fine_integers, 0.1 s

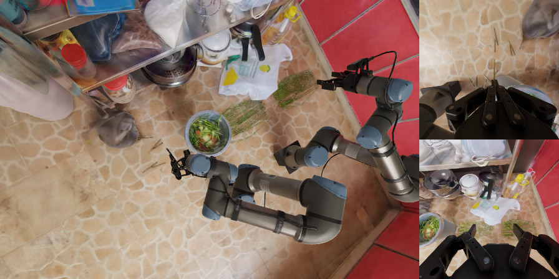R 374 -316 582, 51 0 -86, -2 -100 -1, 88. L 320 381 309, 0 0 -100, 99 -13 0, 3. Camera 415 509 1404, -4 -25 -97, -47 -85 24
37372,-31550,58194,-30254,351,-8321,8758,32020,38078,30945,23621,20663,-43,294

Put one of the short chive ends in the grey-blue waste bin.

37373,-31552,58193,-30254,352,-8321,8760,34129,31933,34021,23628,20667,-9,251
